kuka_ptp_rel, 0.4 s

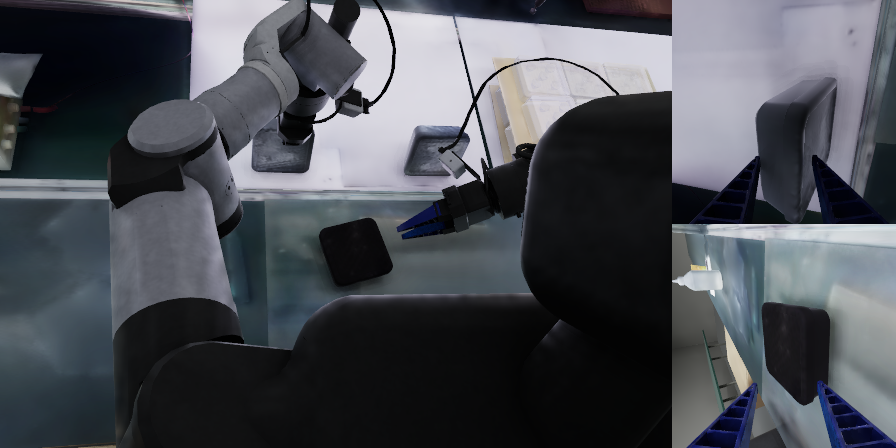R joints -43 -40 41 -50 -121 80 -113, 344 -101 75, -11 87 -47, 11 -46 -88, 50. L joints -75 26 -56 -52 56 74 137, 535 101 98, 23 -2 -97, -97 0 -23, 45. Camera -6 200 867, 41 -20 -89, -8 -98 18

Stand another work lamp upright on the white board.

R: PTP_REL {A1 -0.40, A2 1.73, A3 0.33, A4 2.70, A5 0.42, A6 -0.07, A7 -1.58}
R: GRIP(49.1)
L: PTP_REL {A1 0.17, A2 0.18, A3 -0.21, A4 -0.66, A5 -0.28, A6 0.06, A7 -0.39}
L: GRIP(55.6)
